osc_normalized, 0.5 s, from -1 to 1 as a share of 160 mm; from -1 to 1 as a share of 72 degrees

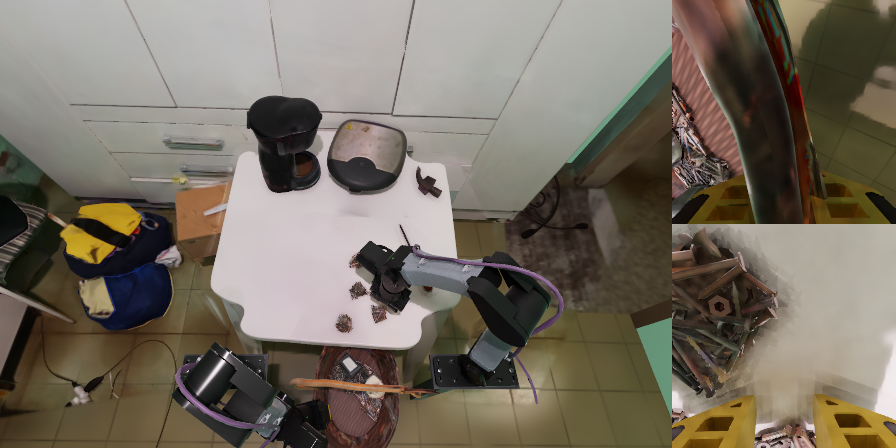R 180 -104 12, -2 0 -100, -58 -81 1, 25. L -94 71 -77, 11 -45 -89, -17 87 -46, 13. Camera -119 43 972, 49 -1 -87, 0 -100 1

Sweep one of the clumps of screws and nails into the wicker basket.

[-0.176, 0.113, 0.013, -0.005, -0.007, 0.007, 0.49, 0.000, 0.000, 0.000, 0.000, 0.000, 0.000, 1.00]
